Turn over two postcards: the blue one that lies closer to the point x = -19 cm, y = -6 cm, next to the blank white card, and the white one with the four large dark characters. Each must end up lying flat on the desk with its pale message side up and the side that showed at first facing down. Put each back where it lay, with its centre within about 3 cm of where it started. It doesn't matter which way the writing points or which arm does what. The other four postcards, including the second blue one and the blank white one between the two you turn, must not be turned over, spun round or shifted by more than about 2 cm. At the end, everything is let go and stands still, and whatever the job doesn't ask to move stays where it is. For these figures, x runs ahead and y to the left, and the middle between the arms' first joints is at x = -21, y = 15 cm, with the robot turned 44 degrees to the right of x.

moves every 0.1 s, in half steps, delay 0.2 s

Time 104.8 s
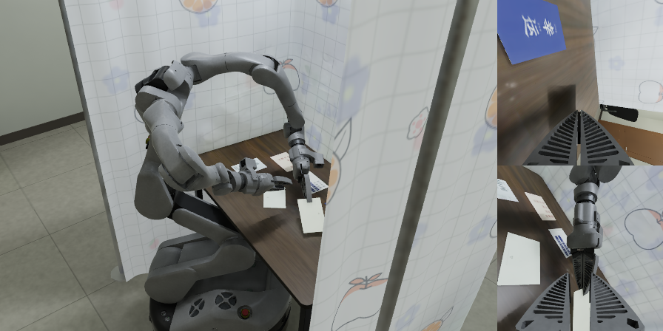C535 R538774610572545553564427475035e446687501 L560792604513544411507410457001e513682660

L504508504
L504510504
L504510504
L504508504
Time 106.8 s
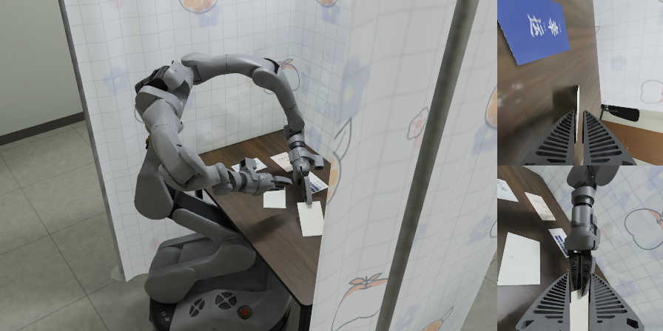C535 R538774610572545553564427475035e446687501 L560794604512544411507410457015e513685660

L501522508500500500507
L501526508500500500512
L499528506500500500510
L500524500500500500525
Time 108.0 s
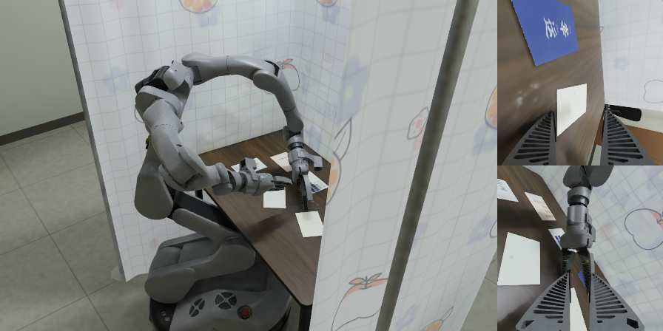C535 R538774610572545553564427475035e446687501 L559798609512545412507411455088e514687662

L500470514498498498507
L501474510
L503472506506498501508
L503470506510498503508
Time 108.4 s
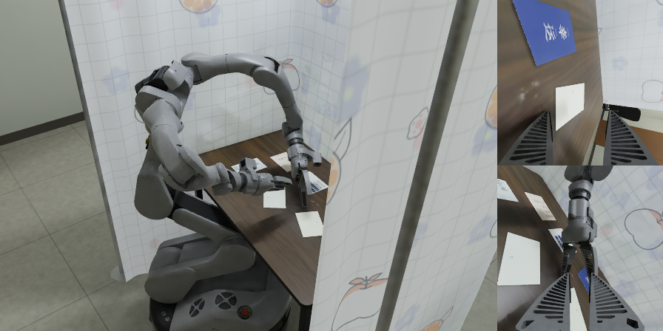C535 R538774610572545553564427475035e446687501 L559794611513545412507411456099e514682662

L504466504513496505505
L504466504515494504500
L502464504514494502500e481432490
L502474502508498501500e490454501
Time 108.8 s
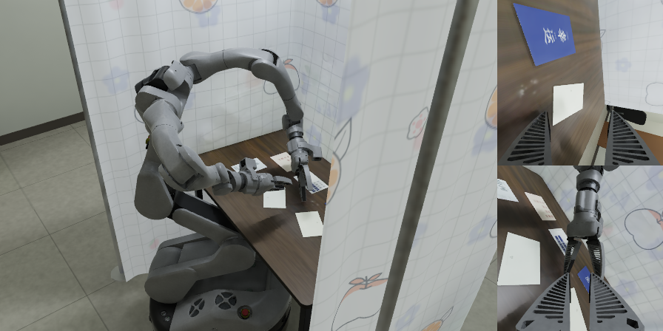C535 R538774610572545553564427475035e446687501 L559789613513553416512415448105e512674660

L506472501508496501508
L502472504511496505508
L500466500513496505505
L502466502512496503500
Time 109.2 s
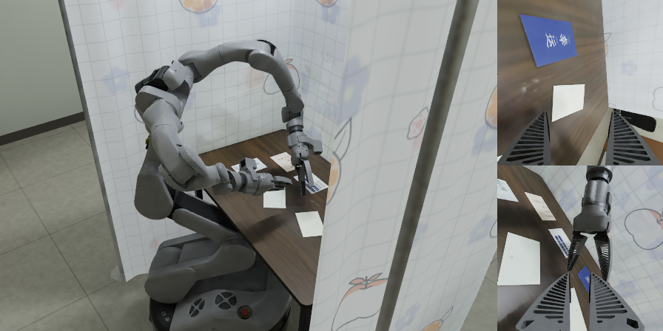C535 R538774610572545553564427475035e446687501 L559784614514560421515420442112e508664658

L500466502514496502500
L502476500508496503500
L500474500508498503508
L500472502510496503508
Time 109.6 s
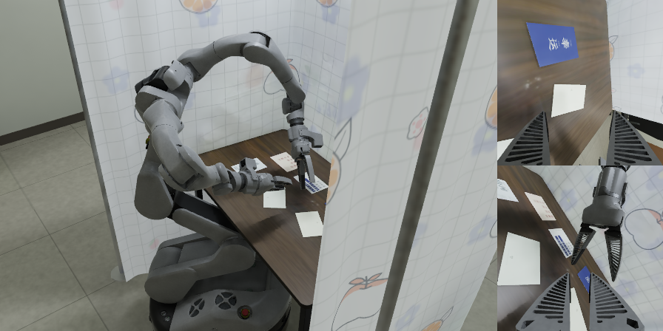C535 R538774610572545553564427475035e446687501 L559779615515567427519426436112e503656654

L502466502512496503505
L500468504515496504500e474456499
L500466504515496504500e472454503
L506472499506496501500
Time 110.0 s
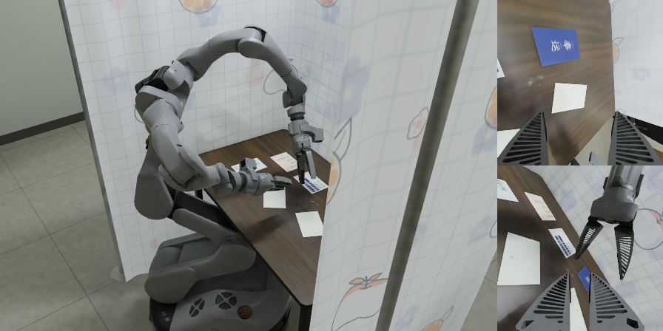C535 R538774610572545553564427475035e446687501 L558775616513574434523433430119e499651652

L504484498
L500496496
L500498496
L500498496
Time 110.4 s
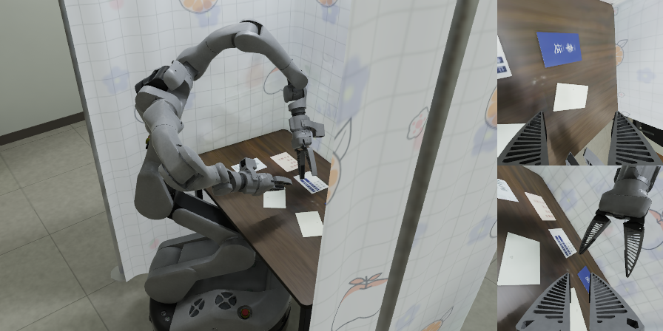C535 R538774610572545553564427475035e446687501 L559771617514576436525435428119e497646652

L500498496
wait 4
L495508513504498500500e498498500
L483530548512494503500e496492502
L466554596523490506500e495484509
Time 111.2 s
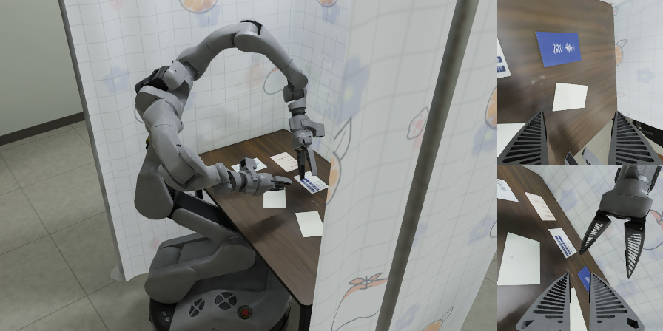C535 R538774610572545553564427475035e446687501 L558772617514576437525436428119e496646653

L443570639533486507500e491476513
L416574670539484510500e486470516
L390570689544484513500e484466518
L368558691546484515500e482466520
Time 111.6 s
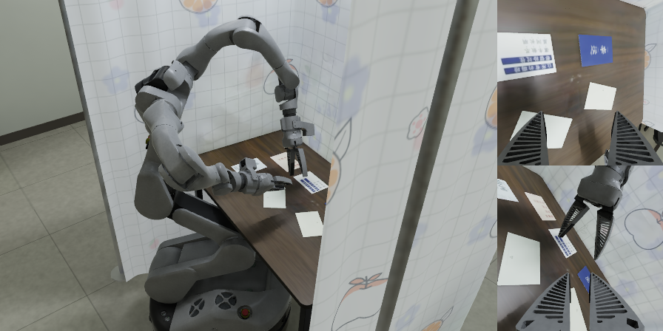C535 R538774610572545553564427475035e446687501 L546785642514589456535454419119e495642654

L354542681544484515500e480466518
L352524661540486516500e482468518
L363512633534490516500e484474518
L392502598525494511500e489480513
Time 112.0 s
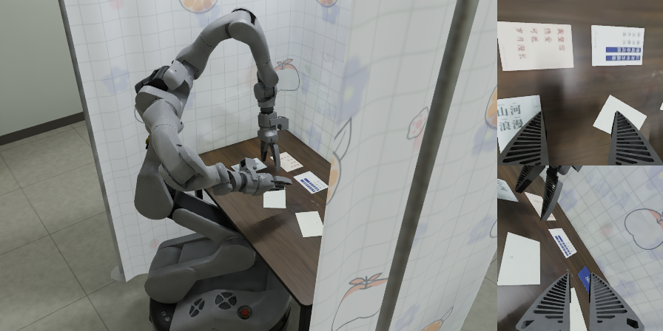C535 R538774610572545553564427475035e446687501 L517795679506599487548486414119e491636657

L434498557515496506500e493488509
L475498525506498503500e496494504
L497498508
L502500504
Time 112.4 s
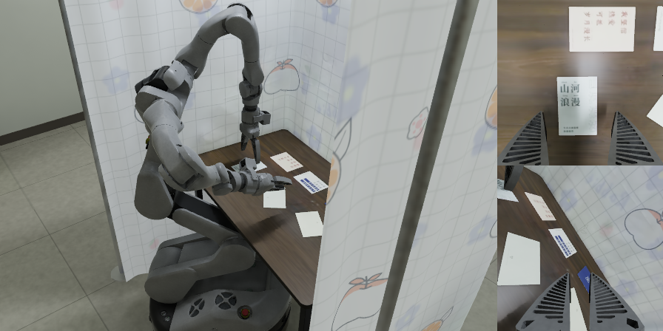C535 R538774610572545553564427475035e446687501 L501796693499600500552500414119e489633659

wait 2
R482500522502494498500
R465502544501490494500
R452504557501486494500
R446512558502486496500
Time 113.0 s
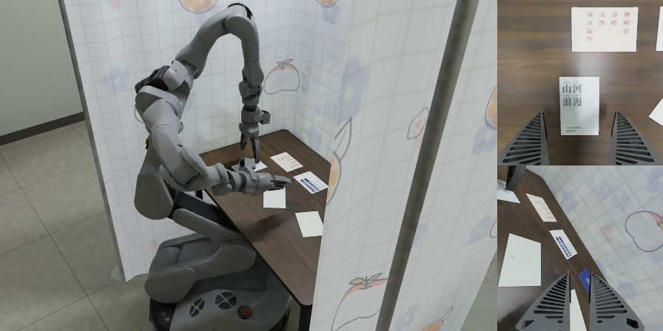C535 R535773614572542555562425477035e447688501 L501796693500600500552500414119e489633659

R450510556502488496500e517536504
R447512554502488496500e513542505
R445514554502488496500
R449512554502488496500
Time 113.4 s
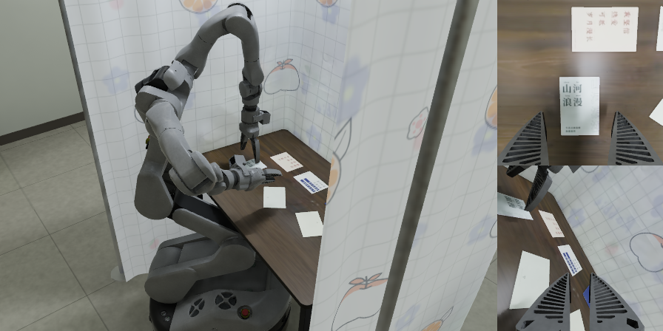C535 R526774625568538562560422482035e453693502 L501796693499600500552500414119e489633659

R446512556502486496500
R446510558502486496500e522546514
R448508556502488496500e516550514
R445516552500488498500
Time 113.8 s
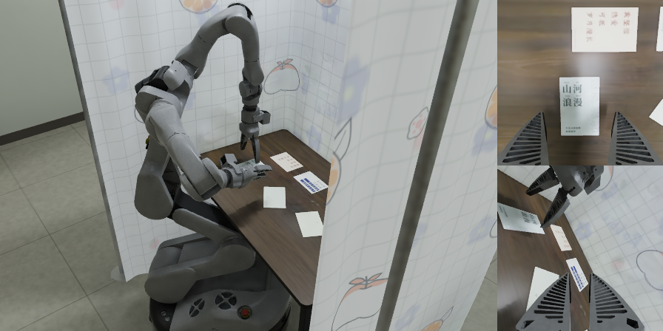C535 R517774637564534569558419486035e459700505 L501796693500600500552500414119e489633659

R446510556502486496500
R450506558501486494500
R450508556501488494500e521554526
R448508558501488494500e515558527
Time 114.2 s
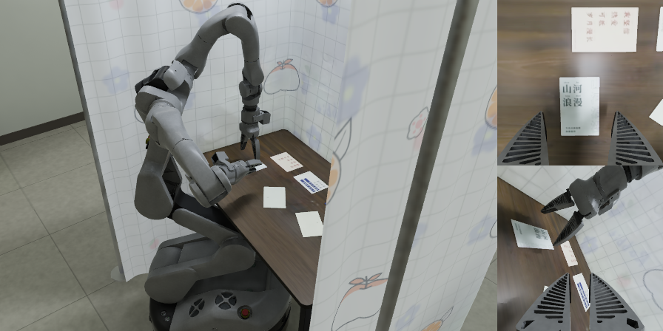C535 R508775648559531575556418490035e464709509 L501796693500600500552500414119e489633659

R447514554500488496500
R449512554500486496500
R455508549502488496500
R462506542502490496500e509540525
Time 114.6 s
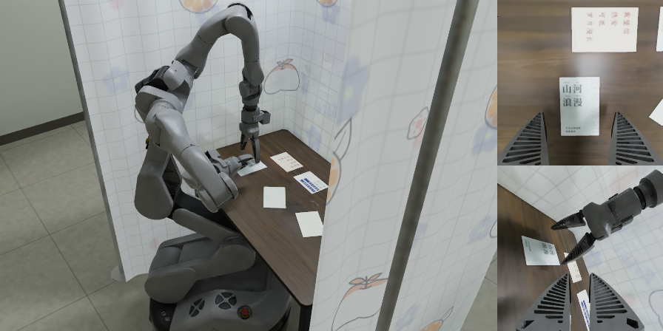C535 R498776659554528580553415494035e468718515 L501796693500600500552500414119e489633659

R470504535502492496500
R480506520
R486504518500496498500
R488502517
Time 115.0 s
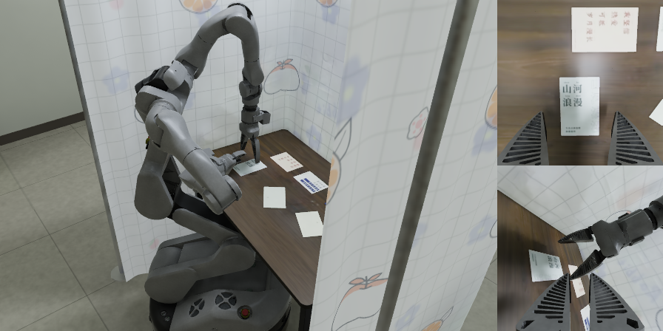C535 R492776666550526583551414496035e471724519 L501796693500600500552500414119e489633659

R488502515500496498500
R487502513
R491502511500498498500
R491502511
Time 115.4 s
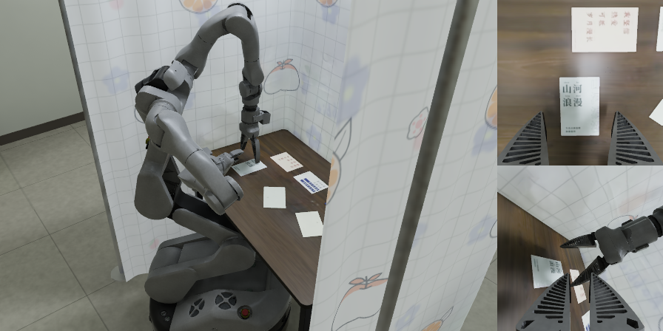C535 R490776669548525584550414497035e472726522 L501796693500600500552500414119e489633659

R493502511500498498500
R493500511
R495500509500498498500
R498502504
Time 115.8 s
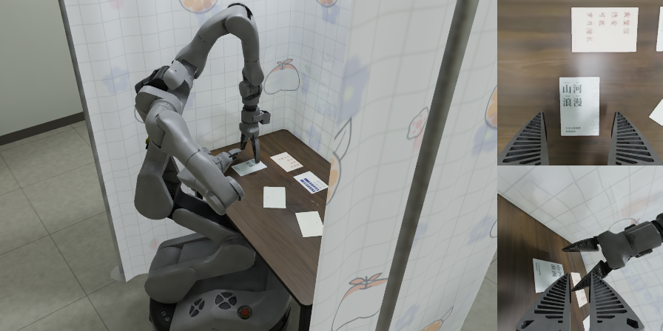C535 R488777671547524585549413497035e473728523 L501796693500600500552500414119e489633659

hold
hold
hold
hold
